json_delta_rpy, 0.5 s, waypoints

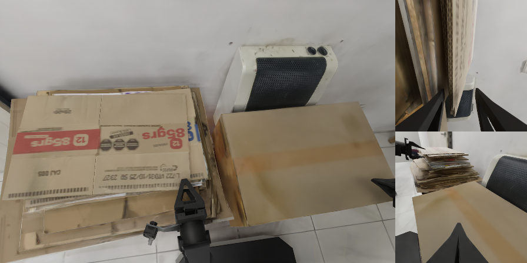R 364 -268 154, 46 87 -20, 88 -47 1, 0. L 400 281 169, 97 6 -25, 25 2 97, 40. Camera 315 322 733, 38 -15 -92, -12 -99 11

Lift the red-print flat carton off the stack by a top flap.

{"right": {"position": {"x": 0.2, "y": -0.1, "z": 0.1}}, "left": {"position": {"x": 7.5, "y": -0.1, "z": 14.8}, "rotation": {"roll": 0.0, "pitch": -1.2, "yaw": -0.3}}}
